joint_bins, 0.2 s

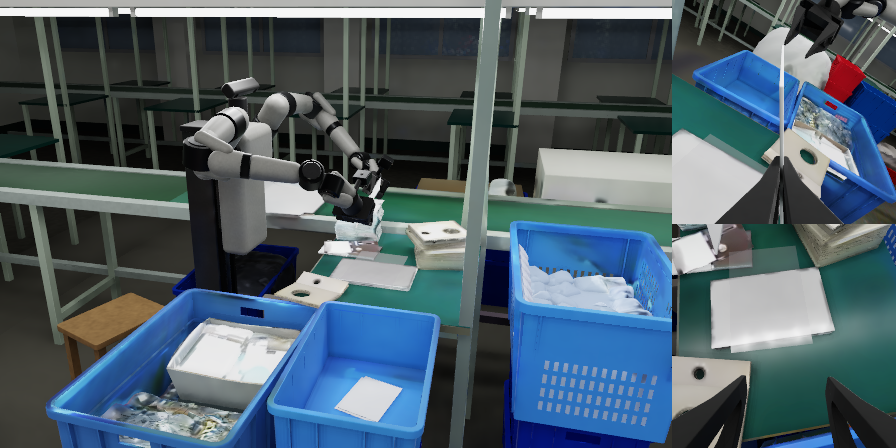R joints -54 74 -47 -107 42 12 -65, 452 -185 259, 7 72 -69, 99 -12 -1, 50. L joints -54 81 -78 -108 85 -12 -59, 387 139 240, 23 -97 -8, -85 -24 47, 2. Camera 898 -1663 812, -31 89 -34, 94 33 0

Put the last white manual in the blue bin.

128 127 129 128 133 126 128 129 129 122 131 130 123 123 128 0
